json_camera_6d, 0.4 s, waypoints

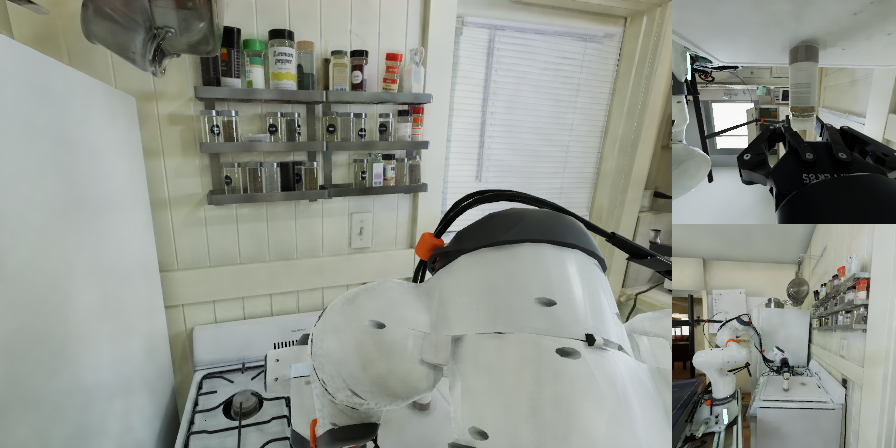R 193 304 716, 94 10 33, -31 -23 92, 43. Camera 638, 0 -97 -23
{"arm": {"position": [0.193, 0.304, 0.716], "rotation": [-0.170, 0.968, 0.184, -0.305, -0.229, 0.924], "gripper": 0.043}}

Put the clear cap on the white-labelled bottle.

{"arm": {"position": [0.190, 0.301, 0.713], "rotation": [-0.154, 0.959, 0.238, 0.046, -0.233, 0.971], "gripper": 0.004}}
